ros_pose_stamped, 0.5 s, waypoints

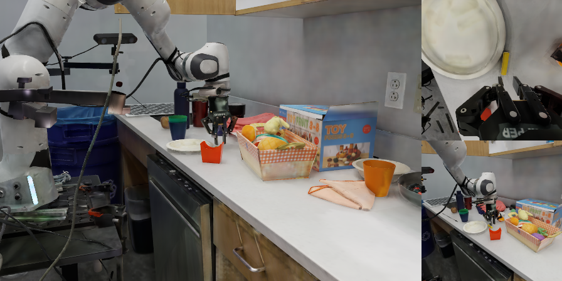R 626 149 45, 3 -5 -100, 100 -8 3, 27. Camera 90 -1118 372, 36 91 -23, 93 -37 0
pose: {position: {x: 0.6264, y: 0.1491, z: 0.0455}, orientation: {x: 0.733, y: 0.680, z: -0.005, w: 0.027}}
gripper: {position: 0.0269}

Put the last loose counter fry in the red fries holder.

pose: {position: {x: 0.6271, y: 0.1605, z: 0.0422}, orientation: {x: 0.761, y: 0.648, z: -0.003, w: -0.003}}
gripper: {position: 0.0266}
